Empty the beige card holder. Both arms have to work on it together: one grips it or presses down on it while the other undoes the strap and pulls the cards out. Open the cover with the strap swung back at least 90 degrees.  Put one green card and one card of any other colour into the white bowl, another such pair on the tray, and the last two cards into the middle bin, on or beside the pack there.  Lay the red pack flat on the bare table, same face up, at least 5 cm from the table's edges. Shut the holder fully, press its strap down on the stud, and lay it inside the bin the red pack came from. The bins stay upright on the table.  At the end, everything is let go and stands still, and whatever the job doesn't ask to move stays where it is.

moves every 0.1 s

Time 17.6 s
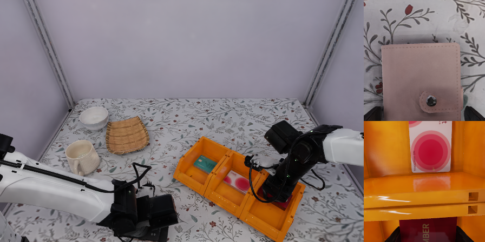C540 R563651346486598511563500577054 L472662326504594535599500487089

R503455497 L497472500
R512457508 L499466500498500496500
R521460519 L502462500497501490500
R521474516 L501471500497501491500
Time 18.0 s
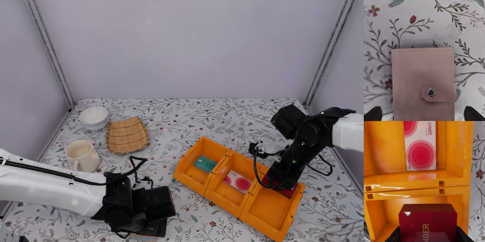C540 R566640350487598513565499576054 L471655327508594534599496487089

R523485518 L500482499495501490486
R522493520497498500490 L497493496494503491486
R526495527 L496496496493503489491
R530493534 L502493497493504485488
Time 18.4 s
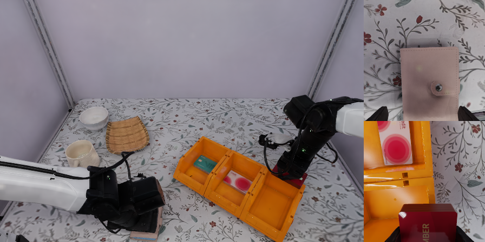C540 R575640357489599510566500575054 L468654327513595529599490487073

R528492534501497502490 L508489498493504482489
R526491534501496502490 L511490498493504481493
R526496534501496502490 L511491498492505479489
R526500533501497502490 L511491498491506477489
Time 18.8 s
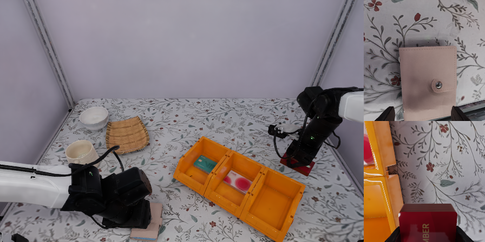C540 R585641367489599510565500576054 L467654327526594522596476487057

R519501525501497502490 L512491498493505479493
R510512517501497502490 L514489498493506478489
R502522511503498503490 L516489497493507476489
R498523509503498503490 L515489497493506478493
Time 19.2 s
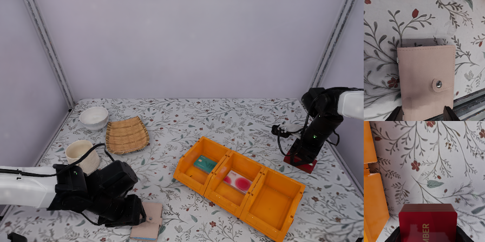C540 R589646371489599508564501577054 L465655328541590515591461488044

R498531506502500503490 L514488497493507477488
R498530507503500502490 L517485497494507477489
R499529508504501502490 L515486498494507477493
R499525508503501502490 L515485497494507477489
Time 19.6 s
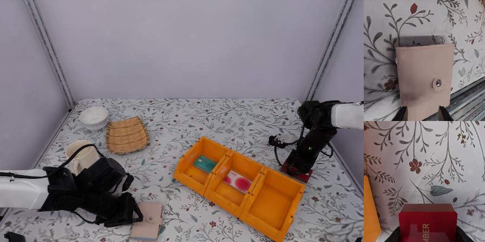C540 R589657370488599507563502577054 L465655328554584507584447491031

R498519510504501502490 L516484497495508477489
R498515510504501502490 L515484497496507478493
R498510507503501502490 L515483497497507480500
R499508506502501502490 L515482498498507481489
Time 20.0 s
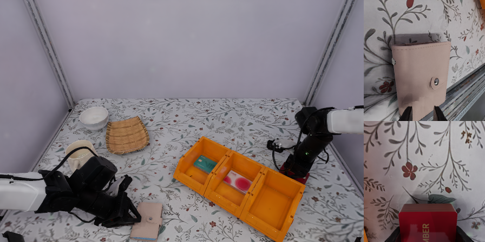C540 R589662371488599509563501577054 L465656328564577501577436493020

R499507505 L514481498498507481489
R499508504 L513483499497507481493
R499509502 L511484498497506481500
R499507502 L512485498498506483500
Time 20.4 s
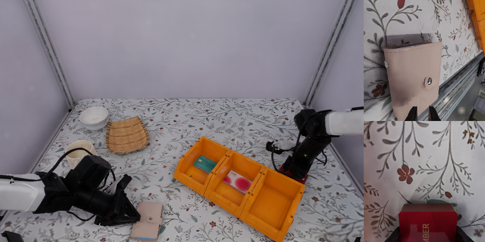C540 R589664372488599509563500577054 L466654328572569498569427495011

R499504502 L511486497496507480489
R499502502 L510485497494508476489
R499502502 L509486498495507479500
R499502501 L510483497498507483500
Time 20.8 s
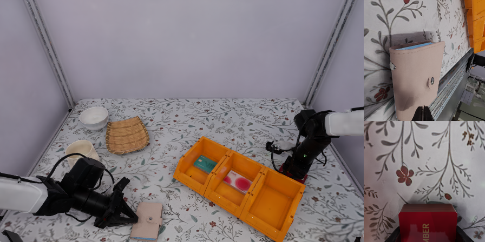C540 R589665372488599510563500578054 L465656328580559493560420500000

R499502501 L514479497502507486500
R500502500 L512481498502506489500
R500502500 L509485497501505491500
L507487497500504493500
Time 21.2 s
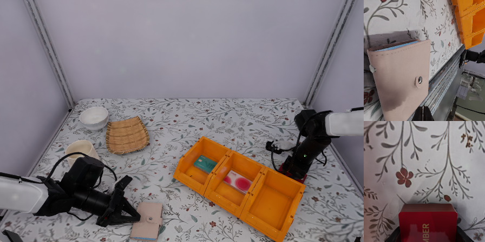C540 R589665373487599511563500577054 L467653328584554490554416497000

L506490497500503495500
L504493499500502497500
L502495500
L502497500
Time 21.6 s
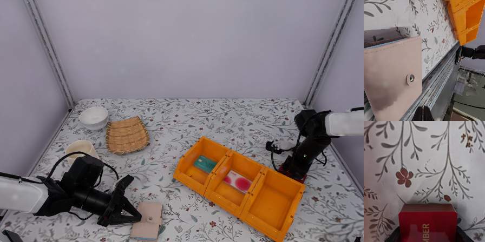C540 R589665373487599511563500577054 L468651327585551488551414496000

L501498501
L501498502
L501498502
L501498502
L501498502
L501498502
L501499501
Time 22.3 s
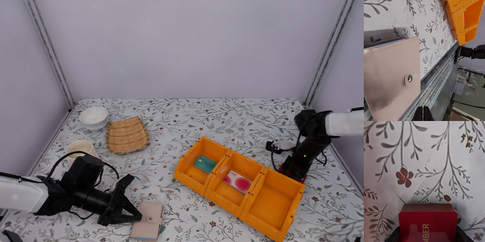C540 R589665373487599511563500577054 L468651327586550488550414496000

hold
hold
hold
R500502499500500500517
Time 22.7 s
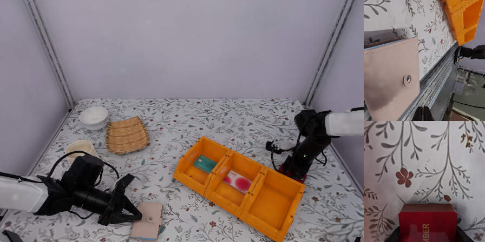C540 R589665373487599511563500577054 L468651327586550488550414496000

R500502499500500500517
R500502499499500500514
R499500497
R499498498
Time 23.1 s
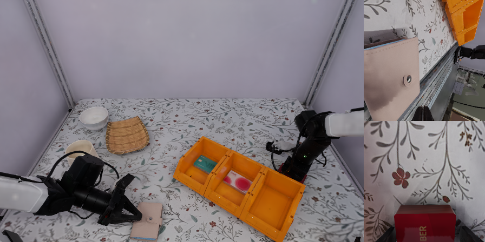C540 R589666373487598511564500577069 L468651327586550488550414496000

R499498498
R499498498
R499498498
R499482498
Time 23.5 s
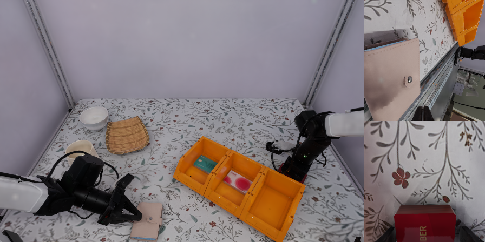C540 R589666373487598511564500577069 L468651328586551489550414496000

R499466498
R499450498
R498436501
R495429498503497502500
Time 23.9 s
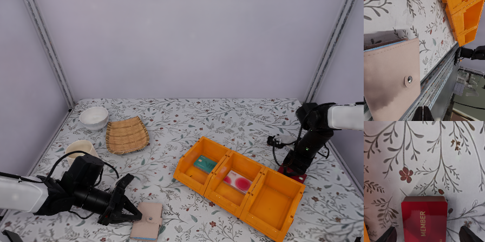C540 R589657374487599509564501577069 L468651328586551489551414496000

R491430493502496502500
R478446484501494503500
R466461477500492503500
R463473476500492503500
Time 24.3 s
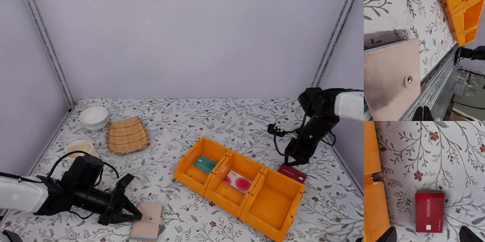C540 R584645373484598511560501580069 L468651328586551489551414496000

R458479476501493504493
R459483477501495504493
R457486475501495504495
R454486477502495504500
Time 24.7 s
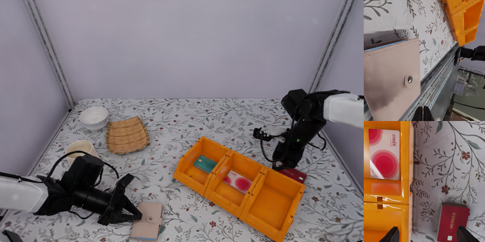C540 R571643366481598508553503585063 L468651328585551489551414496000

R454486479503495504500
R454486482504496505500
R454486483505496505493
R454486483505497505493
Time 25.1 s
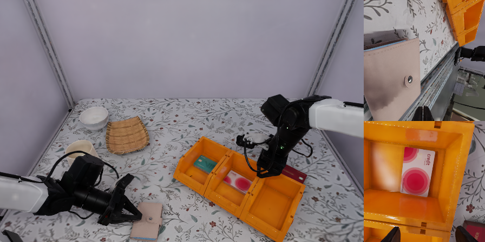C540 R557644360479598506547504588059 L468651328585551489551414496000

R454485484505497506495
R454485485505497506495
R454485485505497506495
R454485485505496506500
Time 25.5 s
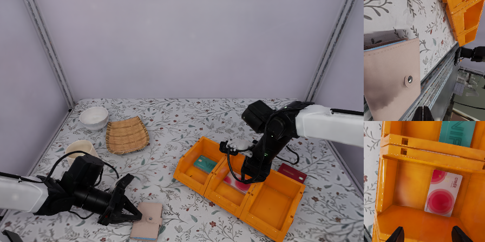C540 R543643355476597506541504591052 L468651328585551489551414496000

R453486486505496506500
R452487488505496505500
R450487490505496505500
R449485492506497506493
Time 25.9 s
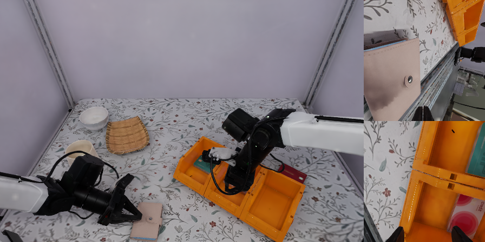C540 R530644348473596505535505594051 L468651328585551489551414496000

R449484492506497506493
R450483492506497506495
R449484492506496506495
R449484491506496506500
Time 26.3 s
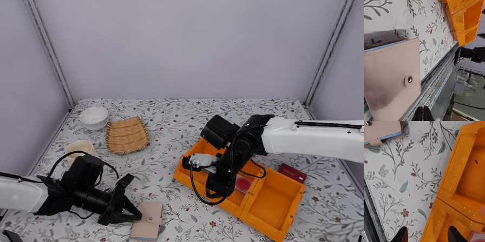C540 R516644343469595504529505596043 L468651328585551489551414496000

R449484491506496507500
R449484490506496507500
R449483490506496507500
R448483489506496507500
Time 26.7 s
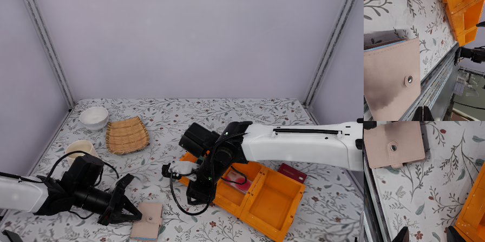C540 R502645339467594503522505597041 L468651328585551489551414496000

R448482489506496507492
R448483489505496507492
R450483489505496507495
R463483494505498506500
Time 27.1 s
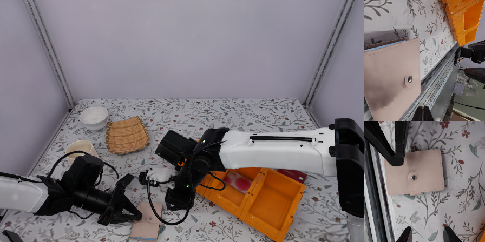C540 R488645334463593502516504599034 L468651328585551489551414496000

R469489494505498505500
R474492495505498505500
R472494496505497506500
R477491498505498506500
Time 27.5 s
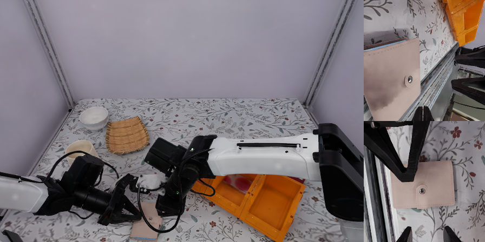C540 R482648332463593502514504599034 L468651328585551489551414496000

R482491500505498506500
R485490503505499507500
R487492503505499507500
R489496502504499505500
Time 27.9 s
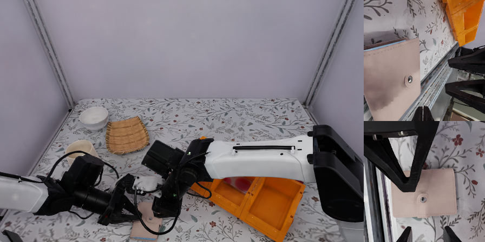C540 R480649332460592503513503599034 L468651328585551489551414496000

R493500501503498504500
R493500500503498503500
R494501500503498503500
R494500500504498503500
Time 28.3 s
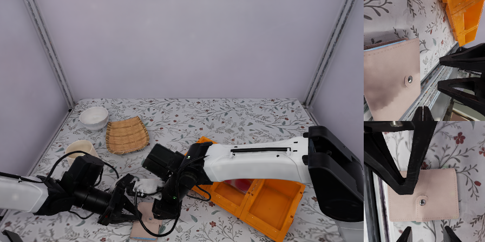C540 R480652332460592503513503599034 L468651328585551489551414496000

R494497501504498503500
R495494501504498503500
R494491501504498503500
R495491501504498503500
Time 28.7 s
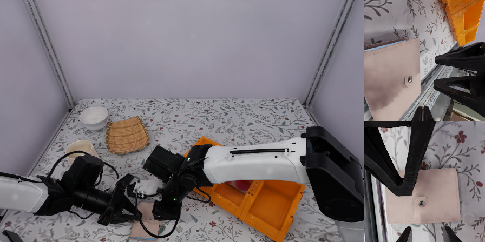C540 R479653332459591503513502599034 L468651328585551489551414496000

R495491500503498503500
R495491500503498502500
R496491500503498502500
R496491500503499502500
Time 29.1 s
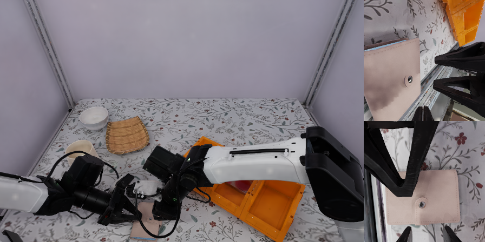C540 R479653332459591503511502599034 L468651328585551489551414496000

R496491499
R497492500
R498492501
R499492502
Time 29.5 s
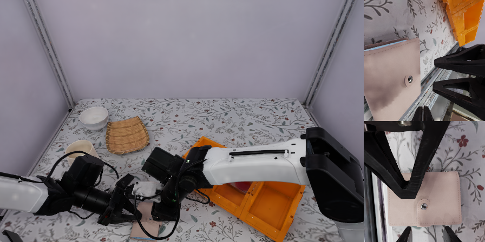C540 R478653332459591504510500599034 L468651328585551489551414496000

R499492502
R499493501
R499493501
R499493501
R499495501
hold
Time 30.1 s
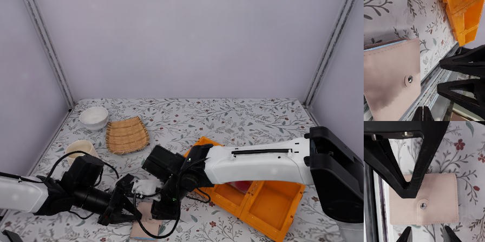C540 R478651332457590505511500599034 L468651328585551489551414496000

hold
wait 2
R492506500499499500500 L500510500500499500506
R486511499499498500500 L500518499
R483514499 L501523500500498499500
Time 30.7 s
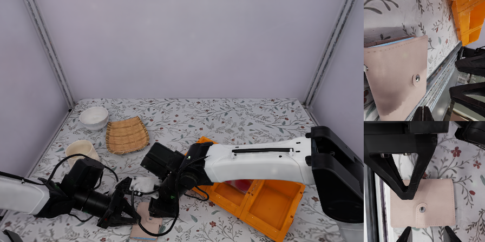C540 R476649333455589506510499599034 L467655326585552488552415498000

R488522497499497498500 L503515503502498499500
R493532495498497495500 L505507507505498497500
R495533494498497495500 L507502510506498496500
R494530495498497496500 L504506508504498497500
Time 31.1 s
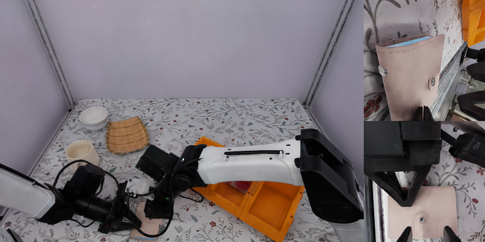C540 R473652333455589505509499600034 L468659326585551489551414498000

R496527496499498497500 L503508507503498498500
R497525496499498498500 L501511505
R497524497 L500513504
R499527496499498497500 L498516503500498503500
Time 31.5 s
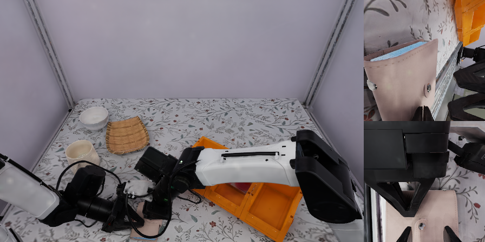C540 R472653333454589506509498600034 L469659327588547489546412495000

R501529495498498496500 L497517502499497504500
R503529495498498495500 L495516501499497505500
R504528494498499495500 L494516500498497506500
R504526494498499495500 L493516500497496507500
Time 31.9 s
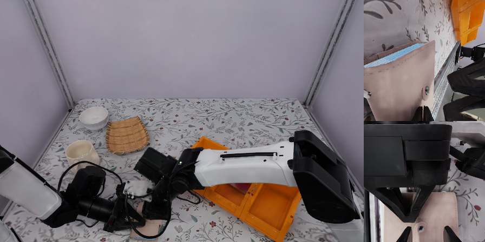C540 R471654333454588506509498600034 L470659327589545489544411494000

R504526494498499495500 L493516500497496507500
R505526494497499495500 L493516500497496507500
R505524495497499495500 L493516501498497507500
R505518496498499496495 L493516500498497507500
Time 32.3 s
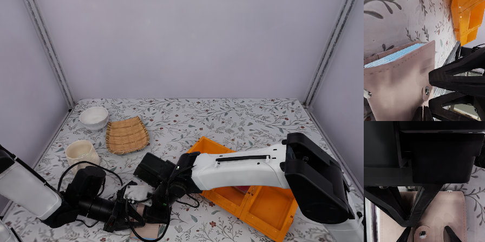C540 R472658333456590504508499600033 L470659327589545489544411494000

R503508498499499498495 L493516500497497507500
R503506498499499499491 L494516500498497507500
R503505499500500499491 L493516500498497507500
R503505500500500499491 L493516500498497507500
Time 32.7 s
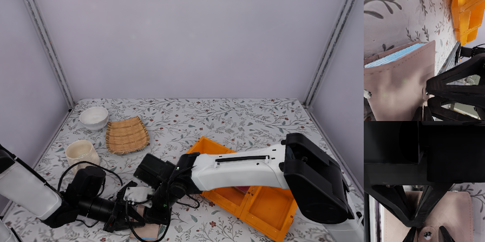C540 R472659331456590502507501600022 L470659327589545489544411494000

R503505502501501499491 L493516500498497507500
R503505503501501498491 L493516500498497507500
R503505503501501498491 L493516500498497507500
R503505503501501499495 L493516500498497507500
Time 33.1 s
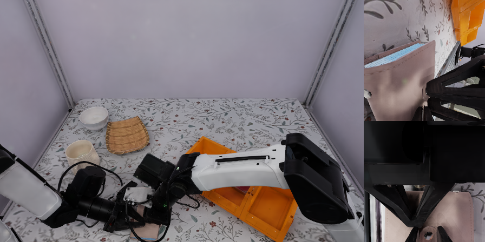C540 R472659331456590502506501600019 L470659327589545489544410494000

R503505503501501499495 L493516500498497507500
R503505502501501498495 L493516500498497507500
R503505503501501498506 L493516500498497507500
R503505503 L493516500498497507500
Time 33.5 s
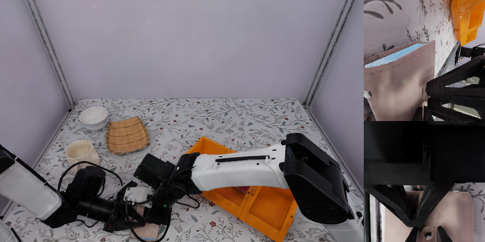C540 R472659331456590502506501600019 L470659327589545489544410494000

R503505503 L493516500498497507500
R503505503 L493516500498497507500
R503505503 L493516500498497507500
R503505503 L493516500497497507500
R503505503 L493516500498497507500
R503505503 L493516500498497507500
R503505503 L493516500497497507500
R502499502501501505500 L493516500498497507500
R502494501502501511500 L493516500497497507500
R502490501502501517500 L494516500497497507500
R502485501502501519500 L493516500497497507500
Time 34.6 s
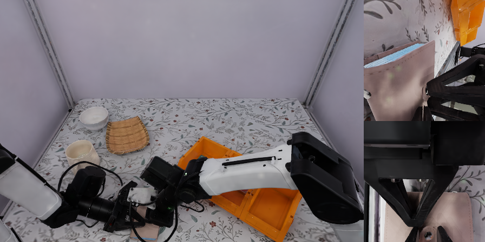C540 R472658331447584505507498600019 L470659327589544489544410494000

R502483500500501520500 L493516500497497507500
R503481499499500521500 L493516500497497508500
R503480499499500522500 L493516500497497508500
R503480499499500523500 L493516500497497507500
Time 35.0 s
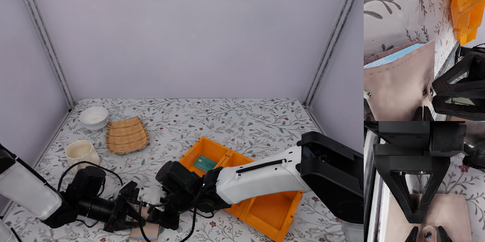C540 R472657331431572507507497600019 L470659327589544489544410494000

R504479499499499523500 L494515501498497507500
R504479499499499523500 L494515501498497507500
R504479499498499523500 L493516500497497508500
R504478499498499523500 L493516500497496508500
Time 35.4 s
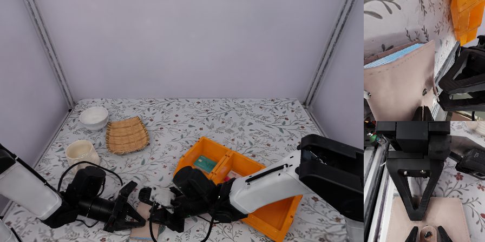C540 R474655331417556509508497600019 L470659327589544489544410494000

R505479499498499523500 L493516501497497507500
R504479499498498524500 L493515501498496507500
R501480500498498519500 L493515501497496507500
R498482501498498514500 L493515500497497507500
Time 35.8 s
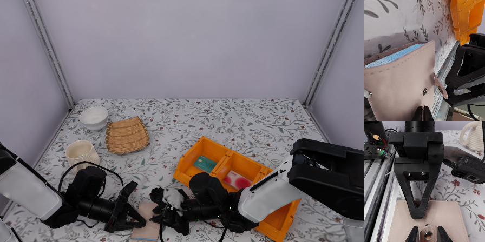C540 R476654330409541509509497600019 L470659327589544489544410493000

R497483501498498509500 L492516500497496508500
R497484501498498507500 L492516500497497508500
R496484501498498506500 L493516500497497507500
R496484501498499506500 L493515501497496507500
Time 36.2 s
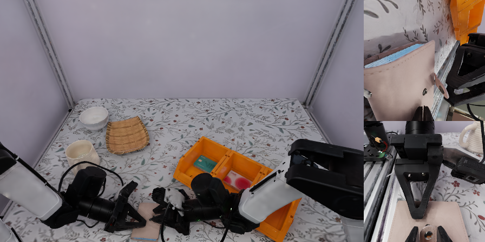C540 R476654330409540509509498600019 L470659327589544489544410493000

R496484501498499506500 L493515500497497507500
R496485501499499505500 L492516500497497508500
R496485501500499505500 L492516500497497508500
R496486501501499505500 L493515500497497507500
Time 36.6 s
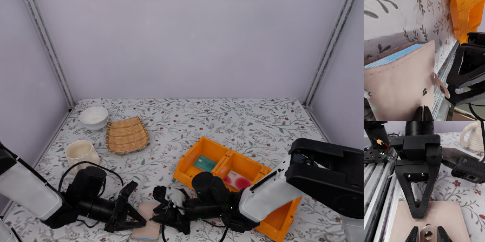C540 R476653330408539507508501600019 L470659327589544489544410493000

R495486501502500504500 L493515500497497507500
R495487501502500504500 L493515500497497507500
R495487501503500504500 L493515500497497507500
R496487502503500504500 L493515500497497507500
R496488502503500504500 L493515500497497507500
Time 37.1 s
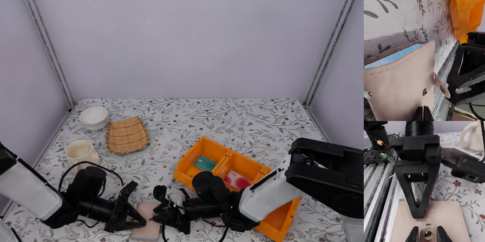C540 R476653330408539506508502600019 L470659327589544489544410493000

R496488502503500504515 L493505501497497508490
R496488502503500504515 L493495502497497509500
R497491502502501503511 L495490507497497513500
R503507501499501496500 L499487511499498515500
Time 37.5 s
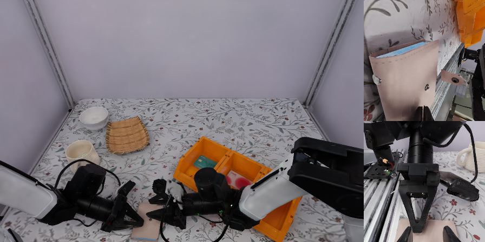C540 R473644331404527507507498600033 L469657328586551490551414497000

R516514500497502491500 L502489512500499511500
R526510499497502490500 L500496506500500508500
R535506497501499488500 L497502500500501505500
R540507497505497486500
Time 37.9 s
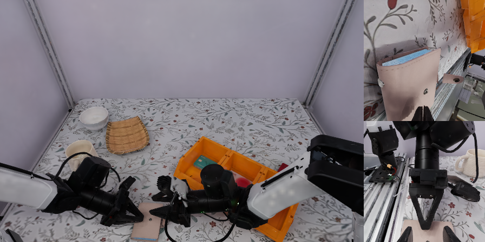C540 R477637330404526507506495600033 L468657329581558491559419500000

R543514499511494483500 L511496504503501503500
R544524498514492480500 L521495507504501506500
R545530495516490477500 L529491509504501506500
R544532494517489476500 L529491510503499506500
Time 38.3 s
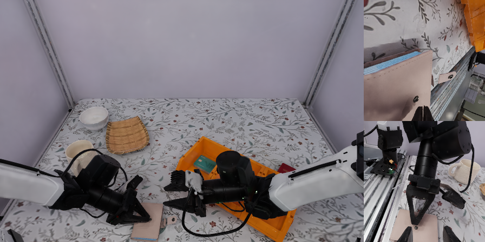C540 R486630332405529507500477597033 L474656329577563489562422494000

R537535495517488476505 L526491508501498504500
R530538495517488475505 L525491505500497502500
R522543497517488475510 L527493504500497501500
R516541498517488475507 L529494504
